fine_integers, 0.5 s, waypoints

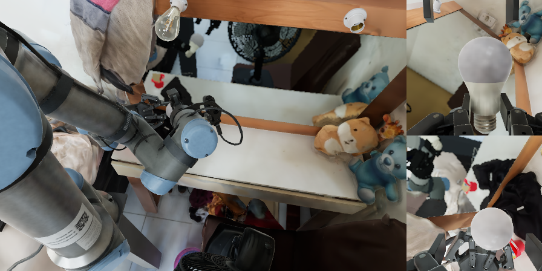R 331 -429 336, 75 34 -57, -47 -34 -81, 87. L 387 -389 273, 29 -95 3, -53 -19 -82, 35. Camera -163 -570 913, 57 6 -82, 10 -99 -1
33106,-42908,33583,-19806,11130,-6985,8719,38678,-38899,27350,8913,-18406,20900,3471

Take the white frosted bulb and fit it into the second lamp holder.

32852,-42792,32122,-19442,11287,-6224,8741,38664,-38914,27370,8909,-18408,20905,4
